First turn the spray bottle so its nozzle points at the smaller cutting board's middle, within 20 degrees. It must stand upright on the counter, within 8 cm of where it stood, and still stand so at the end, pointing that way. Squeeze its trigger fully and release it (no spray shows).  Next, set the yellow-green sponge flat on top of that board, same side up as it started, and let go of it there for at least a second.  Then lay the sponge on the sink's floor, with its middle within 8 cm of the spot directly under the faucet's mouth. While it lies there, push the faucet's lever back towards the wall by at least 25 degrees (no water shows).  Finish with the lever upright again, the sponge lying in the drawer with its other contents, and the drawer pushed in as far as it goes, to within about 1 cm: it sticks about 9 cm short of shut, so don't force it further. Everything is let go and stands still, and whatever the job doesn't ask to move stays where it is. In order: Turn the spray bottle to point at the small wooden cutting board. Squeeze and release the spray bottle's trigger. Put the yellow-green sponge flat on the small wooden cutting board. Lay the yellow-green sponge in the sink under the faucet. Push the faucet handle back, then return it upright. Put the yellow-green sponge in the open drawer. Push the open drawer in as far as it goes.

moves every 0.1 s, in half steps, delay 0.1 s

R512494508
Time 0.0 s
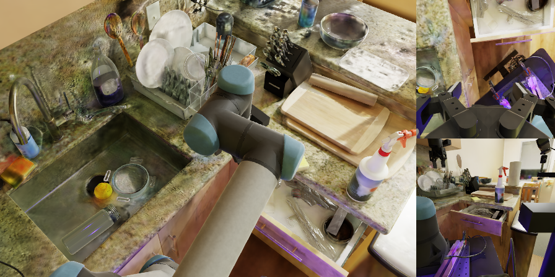C552 R512701383500600498566498425085

R545480530500506500500
R593460559500514500500
R647446585500520500500
R697442594501524502500
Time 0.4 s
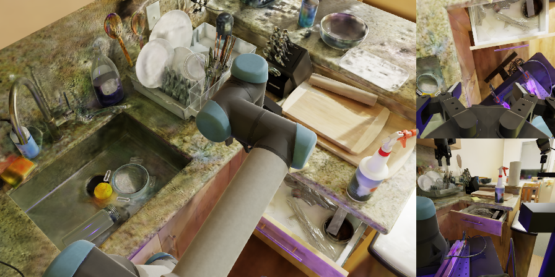C552 R523696390500600498562499422085

R741448593501528502500
R774462578501530502500
R794480556500530500500
R796500528500528500500
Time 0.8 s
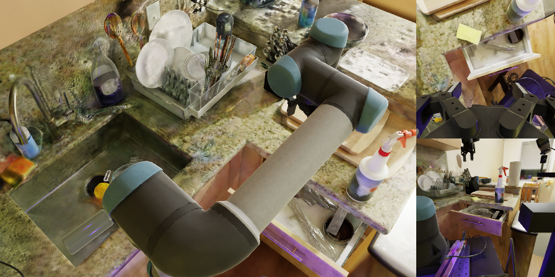C552 R567686406500600499548500412085

R779516499500528500500
R741524480501524502500
R686526471501518502500
R617522476500510503500
